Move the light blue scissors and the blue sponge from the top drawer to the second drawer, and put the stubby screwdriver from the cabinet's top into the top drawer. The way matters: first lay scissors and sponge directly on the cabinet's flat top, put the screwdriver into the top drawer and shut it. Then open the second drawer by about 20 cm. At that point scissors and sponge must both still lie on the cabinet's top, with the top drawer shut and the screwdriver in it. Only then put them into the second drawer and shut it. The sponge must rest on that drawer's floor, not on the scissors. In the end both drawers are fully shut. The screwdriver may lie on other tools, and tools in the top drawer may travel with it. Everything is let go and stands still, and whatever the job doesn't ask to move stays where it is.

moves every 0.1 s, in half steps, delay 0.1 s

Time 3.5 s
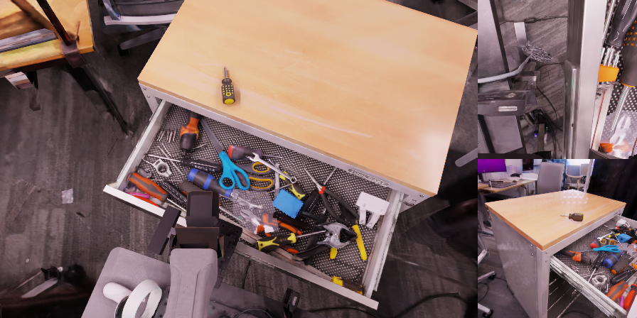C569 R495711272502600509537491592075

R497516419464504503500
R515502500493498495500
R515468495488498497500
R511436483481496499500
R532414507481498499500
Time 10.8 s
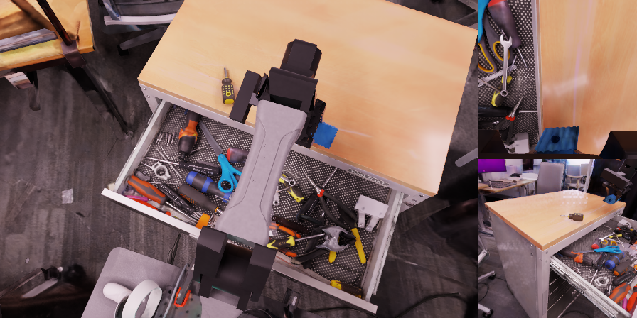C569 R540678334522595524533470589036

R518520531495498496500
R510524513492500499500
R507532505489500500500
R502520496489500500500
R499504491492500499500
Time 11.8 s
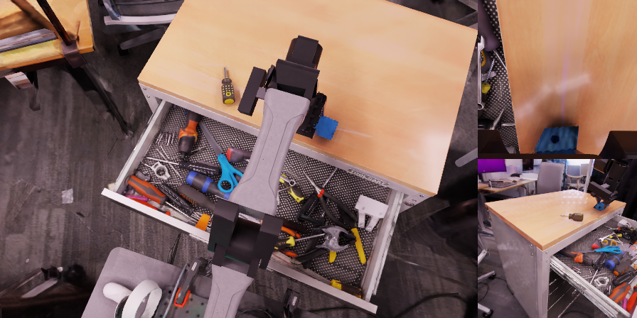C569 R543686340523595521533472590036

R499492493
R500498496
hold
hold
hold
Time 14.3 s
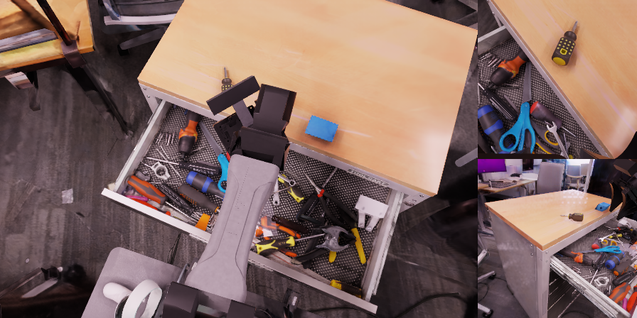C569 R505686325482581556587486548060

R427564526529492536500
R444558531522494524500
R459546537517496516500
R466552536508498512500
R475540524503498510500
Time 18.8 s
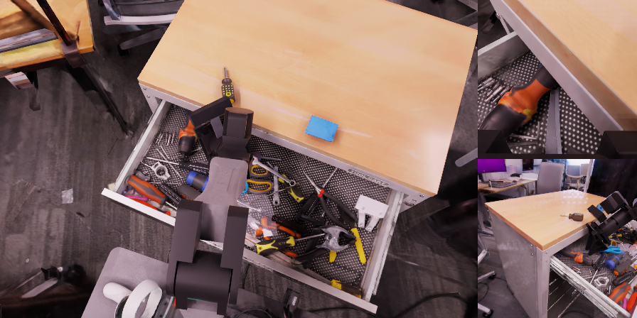C569 R484722341464571561587501550033

hold
R499496502502500501492
R499496502502500501492
R499496502502500501484
R499496502502500501486
R500474489500500500487
R497452477496500500489
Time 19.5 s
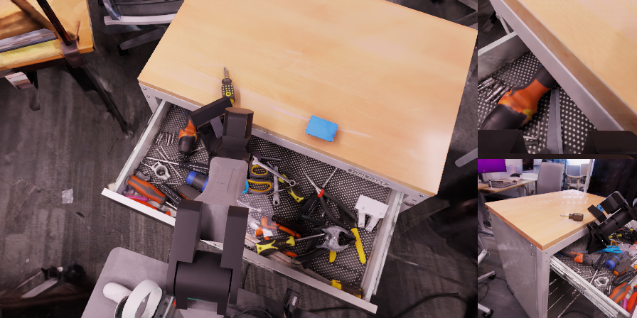C569 R484722341464571561587501550017

R495428450496502500493
R491404427496504498493
R503372425502516496493
R513362427502526494490
R525354445504538491490
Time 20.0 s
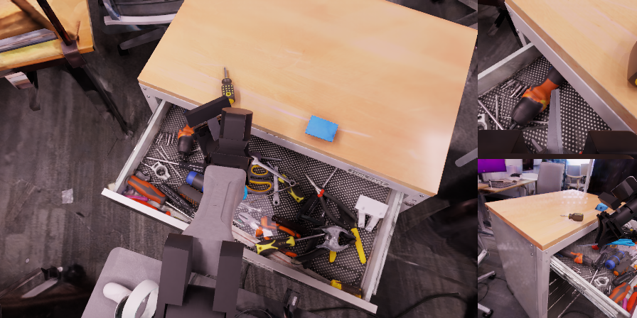C569 R484706333466571562588501547017

R534354455505544489490
R559372494505552489490
R583378534508558486490
R610420575508562486490
R622470593503560488490
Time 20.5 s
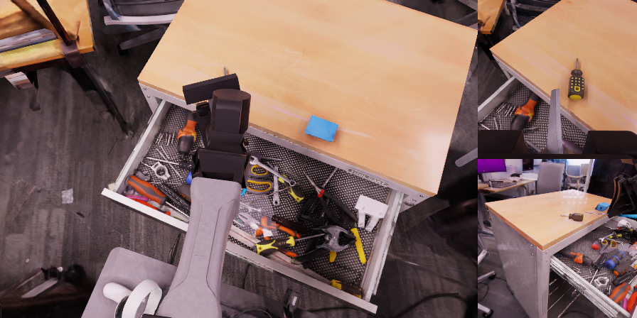C569 R493673337491564576598491519017

R633530596489562491490
R635562586479562493490
R629552586482560492490
R623530590489556491490
R603520581497546492490
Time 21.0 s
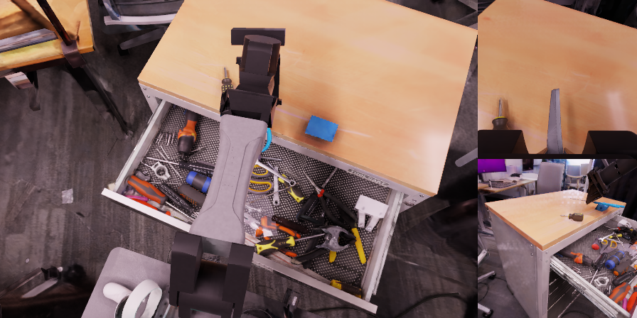C569 R517678361521567571598486485017

R585526567499534493490
R560548544495522496490
R544562535494514498490
R530574521492508499490
R524576514491506501490
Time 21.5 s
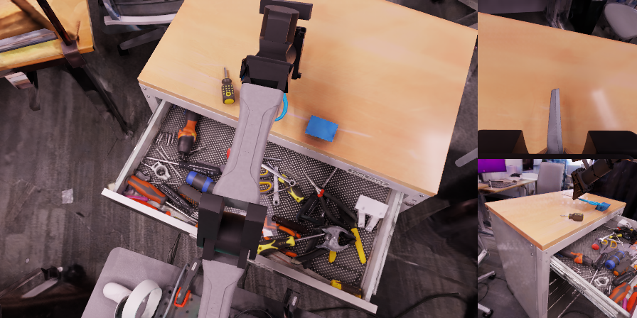C569 R527681374532563571594484472017

R519554506494504500490
R518530503
R517512501
R515508500
R515508500
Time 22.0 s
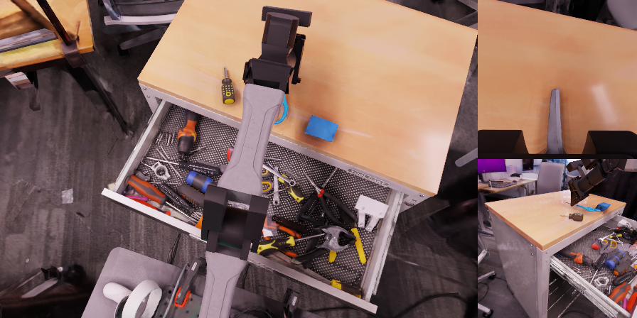C569 R528688375532566568594483471017

R515508500
R513508501
R510508502
R506508502
R500508504
R500508504
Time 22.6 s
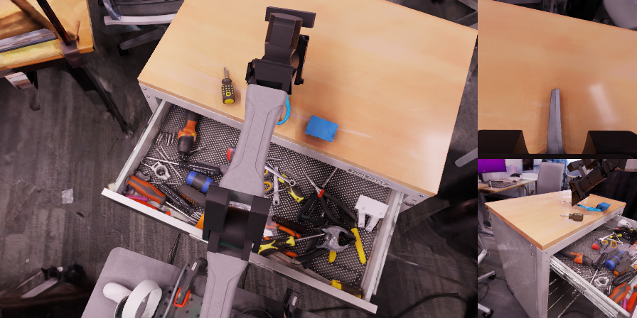C569 R530688374534565568594483470017

R498510504
R497510501
R498508499
R498504499
hold
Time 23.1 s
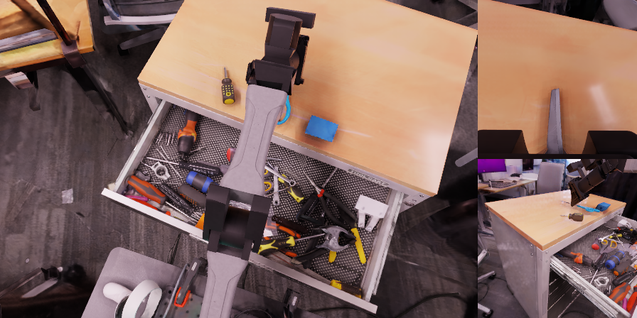C569 R530689375534565568594483470017

hold
hold
R498500499500500500540
R498500499500500500540
R498500499500500500533
R498500499500500500512
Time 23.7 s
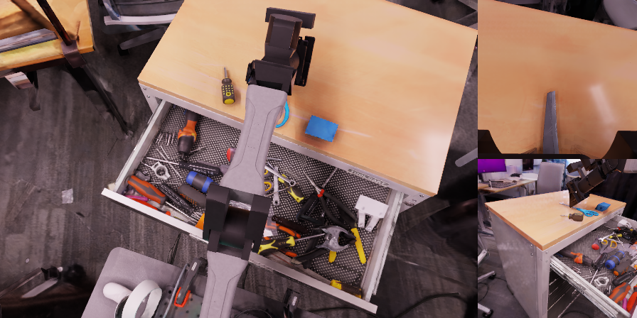C569 R530689375534565568594483470059

hold
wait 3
R492472484497500501500
R483446467
R461424452496492505500
R446402437497486507500
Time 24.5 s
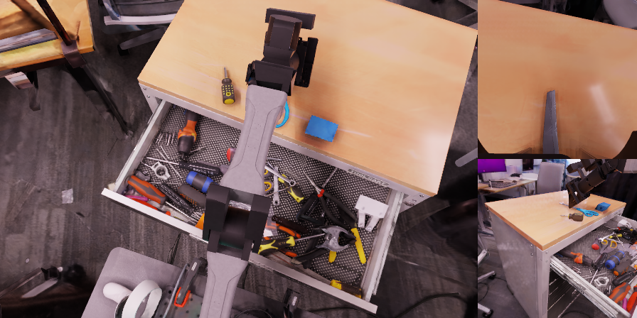C569 R530690373534566567594483470057

R404400424497470514500
R367404419497456518500
R341420413495446524500
R333434416493442523500
R349454425491446522500
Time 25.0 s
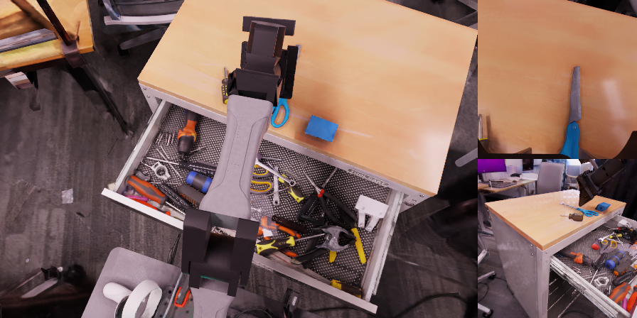C569 R513680360518572567598489485057

R369468435490452520500
R413486471492466514500
R446500499494478508500
R472496506498486506500
R483494504498490504500
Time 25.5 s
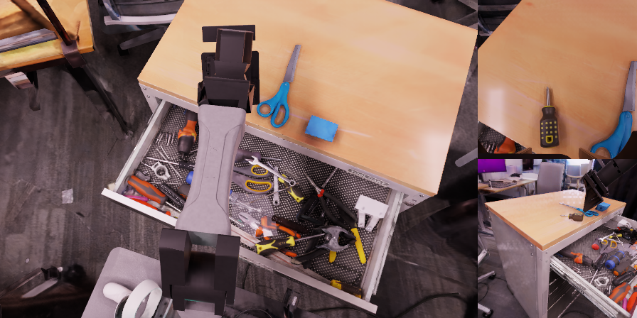C569 R495679354499575566600497505057

R485494500498490504500
R485490500498490504500
R487490501498490504500
R487490501499490502500
R487492499499492502500
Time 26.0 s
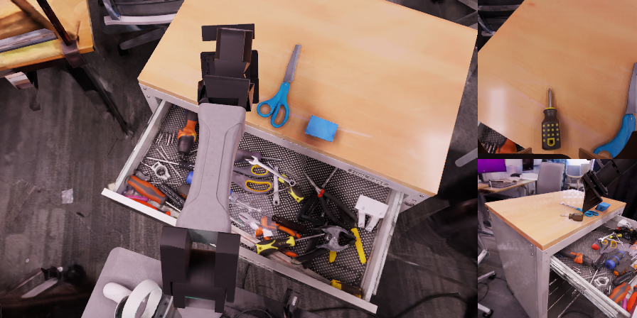C569 R495679355497575566600498507057

R492496494
R493500495
R495498496
hold
hold
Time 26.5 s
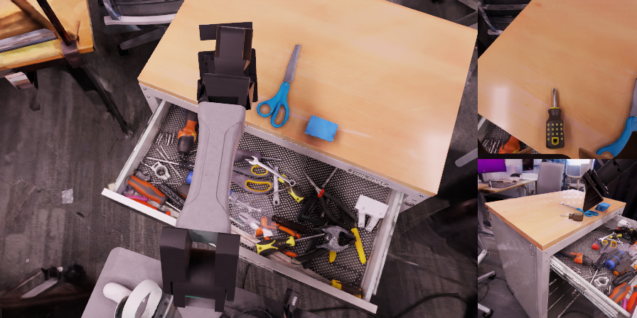C569 R493679354495576565600499510057

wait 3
R502516516503498499500
R500534530504496500500
R500548537
R500552541
R499542539506498500500
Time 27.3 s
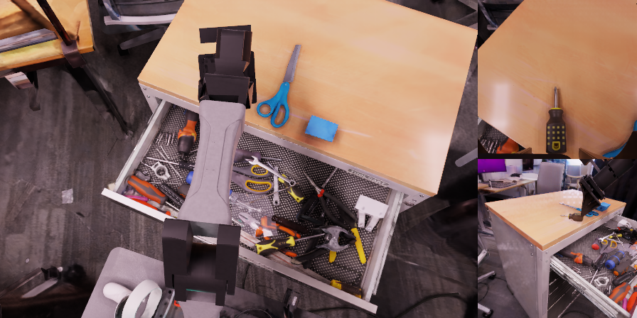C569 R493684356494577563599499511057

R498536536506498500500
R497524529507498499500
R498508525507498499500
R499494523510498497500
R502488522512500498500
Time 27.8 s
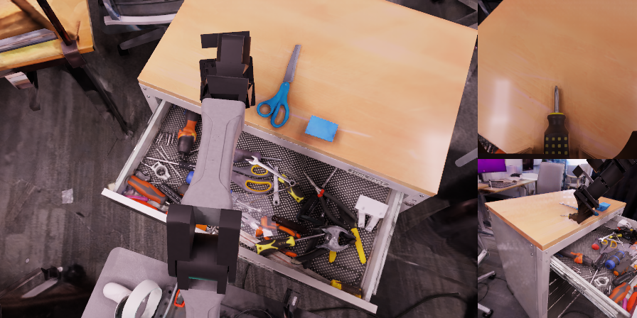C569 R493691358493579561599500512057

R502492520511500500500
R502492520509500499500
R502496516509500499500
R502498512
R501500507
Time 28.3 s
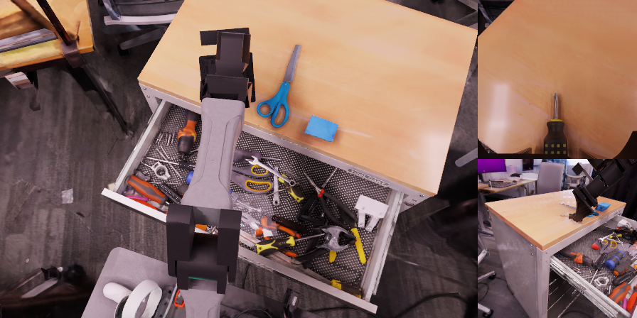C569 R493689361493576565599499512057

R501506498
R500508496
R500510494
R499510491
R499510491
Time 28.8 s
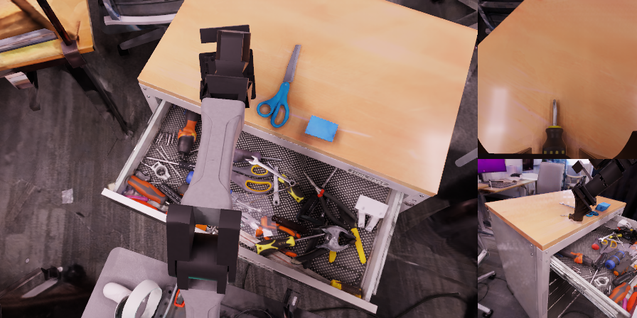C569 R493689362493575566599498512057

R500508494
R502502496
hold
hold
R502500496498500499460
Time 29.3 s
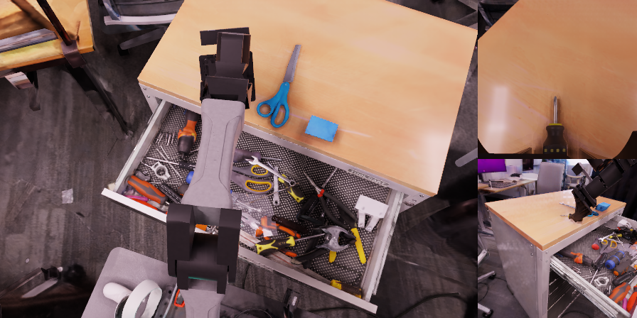C569 R493690361493575565599499512057

R502500496498500499460
R502500496498500499460
R502500494498500499475
R498472484497502501475
R494444472496504500475
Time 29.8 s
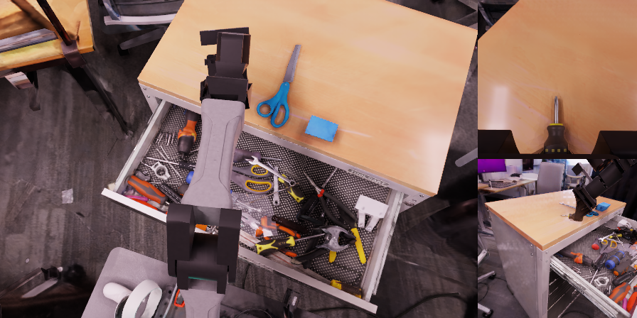C569 R493690361493575565599499512026

R485428448500506500490
R477410425504510500490
R464412392511514500490
R458416377515518500490
R457442383520518499490
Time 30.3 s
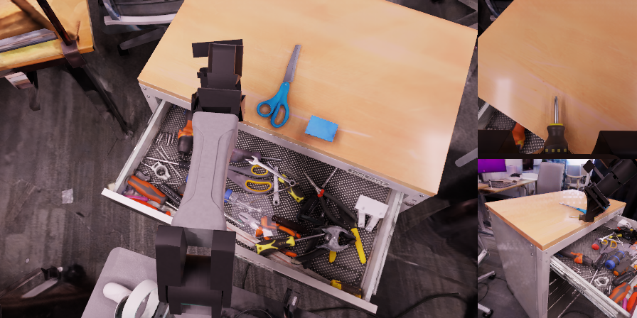C569 R488687346493579561599500512026

R462464404526518500490
R476508458528516501490
R487540499526514500490
R499562539524512499490
R502574553522512498490
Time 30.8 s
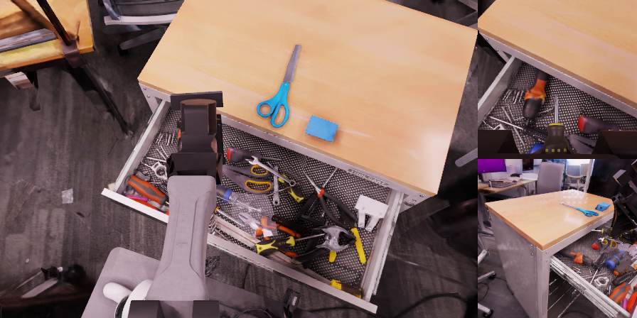C569 R481693326495579561600500509026

R502572557518510499490
R503570551513510501490
R503550546513508501490
R502532548515508500490
R502526548515508500490
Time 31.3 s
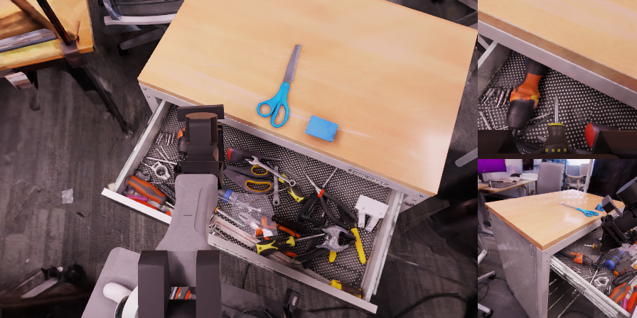C569 R481712330496578562600499508026

R503528546513508501490
R502532542509508499490
R501532539506508500490
R502514533506508500490
R501500529508508501490
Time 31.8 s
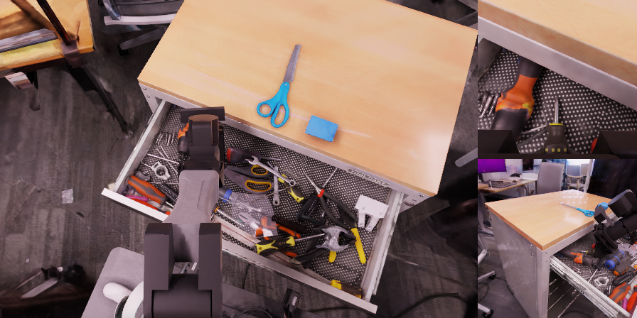C569 R481720333496578562600499508026

R501490529508508501490
R501490529508508501490
R501490529508508501490
R501490529508508501490
R500490526509506499490
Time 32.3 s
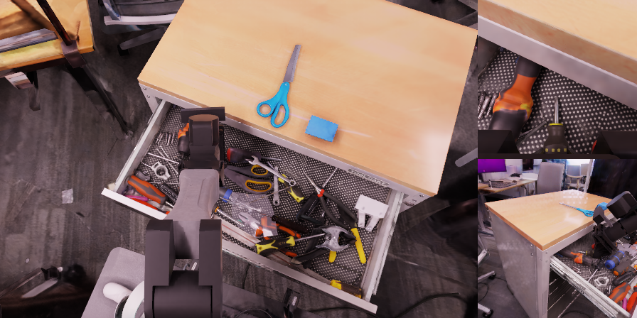C569 R481720334496578562600499507026

R502490522509506499490
R502490522509506499490
R502490522509504499490
R501490520507504499490
R502490512
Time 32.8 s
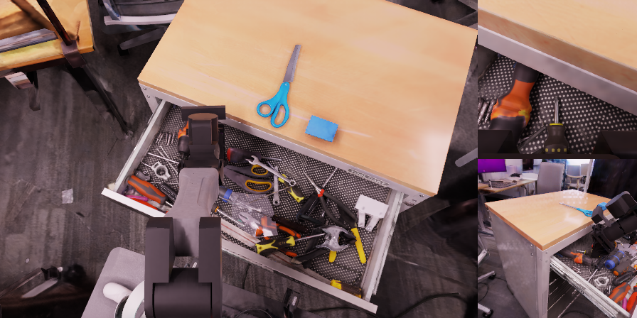C569 R481720336497577564600499505026

R500492504
R500492500
R499494497
R499494497
R500496496
R500496496
R500496496
R499496497
R500496496
R500496496
R500496496
R499496497
R499496497499498502517
R499496497499498502517
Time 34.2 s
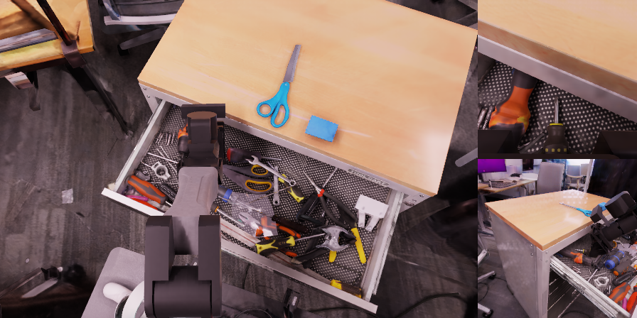C569 R481720337499576565600498504026

R499496497499498502517
R499496497
R502496496
R501496498
hold
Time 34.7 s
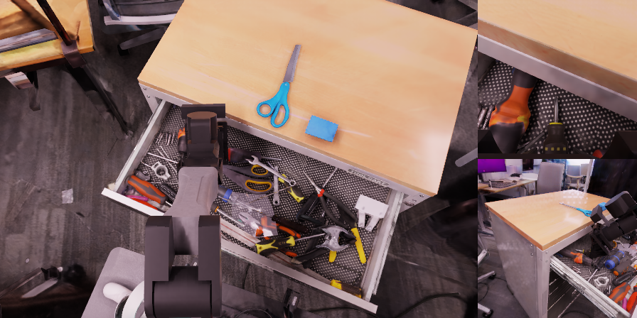C569 R481720337499576565600498504043

R501470492506504500500
R502442486511508500500
R510424461511514500500
R516428435504522500500
R530454389492530499500
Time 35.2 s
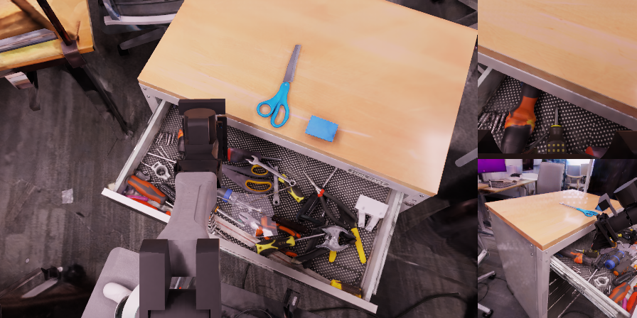C569 R481704336500569573600499501043

R542476357478538500500
R547496333472540499500
R549500330474538500500
R548516325477534499500
R550532321477532499500
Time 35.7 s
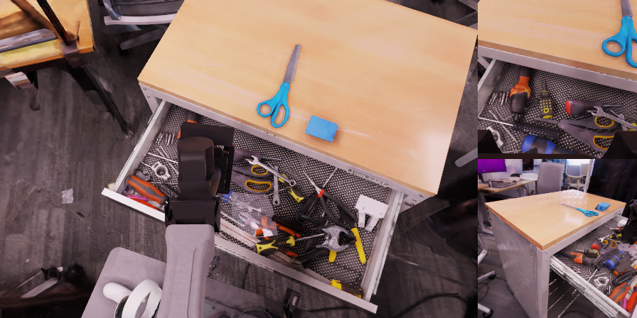C569 R486692310511571570599501484043

R544546319475528498500
R540552318475526498500
R539552326478524500500
R540548335483524499500
R538562375493520497500
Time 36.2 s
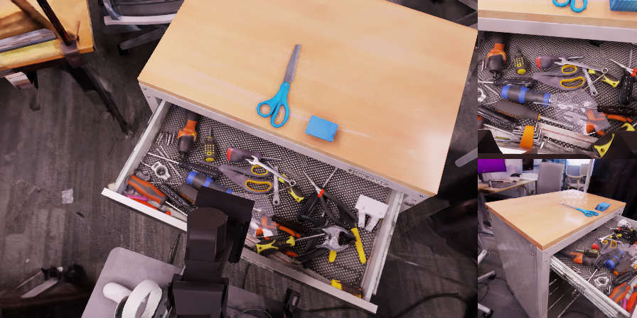C569 R494693279521572566595501469043

R532578412500514496500
R524600452502506494500
R520606482506500492500
R516594509512496492500
R517578527517496490500
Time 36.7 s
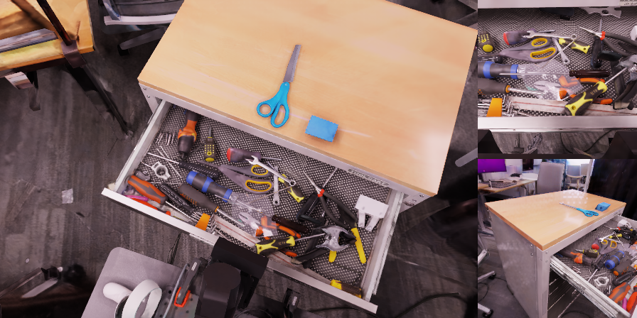C569 R499707266528570565592500461043

R517564527511498494500
R516560519502498496500
R513540516
R508524512
R504512510504496495500
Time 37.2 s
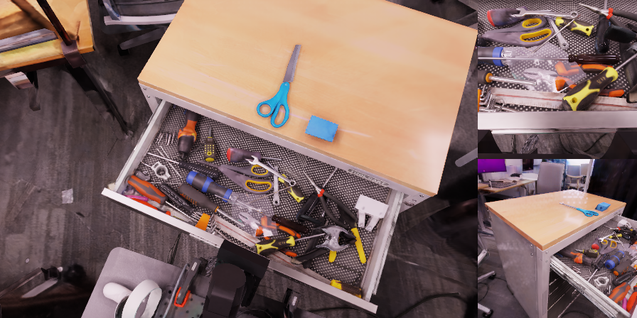C569 R500719267529571565592499460043

R505508509506496496500
R504512502
R501516498
R500516496
R501510498
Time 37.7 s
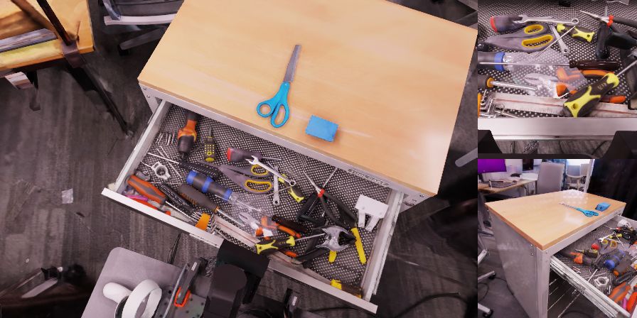C569 R501719268529568567592499461043

hold
hold
hold
hold
R499502497
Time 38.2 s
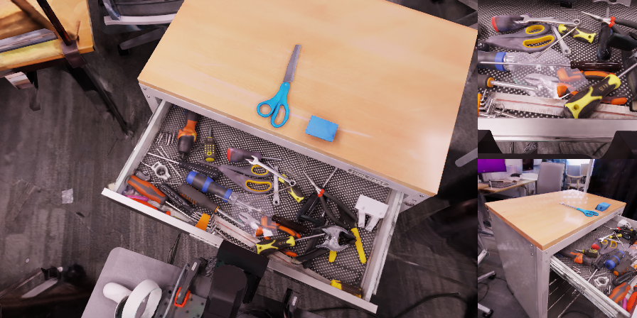C569 R501719269529567568593499462043

R499502497
R503498510503502499521
R508494523505502498521
R509492525505502498512
R512490529508502497500
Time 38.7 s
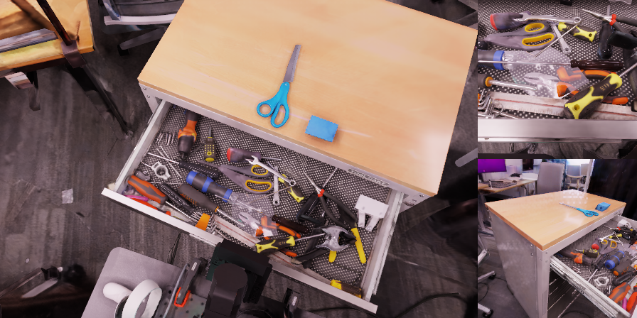C569 R501721269528569567593499462066

R511484531510502497500
R514478534512502496500
R514478534510502496500
R514476534510502496500
R516474541513500495500
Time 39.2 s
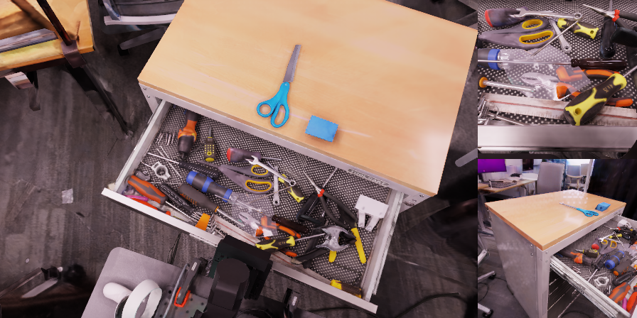C569 R502723270529569566592498462064

R519470549515500495500
R523466559518500494500
R526462569520500493500
R529462577521500491500
R530464579521500491500
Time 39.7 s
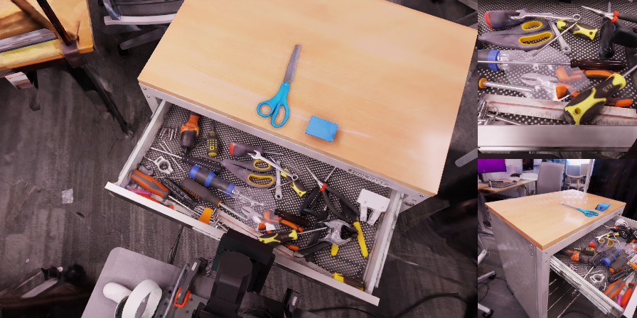C569 R504723275529568568592498461064

R534466585521500491500
R535466592521500491500
R541466601523500492500
R542466608523500492500
R545468616523500492500
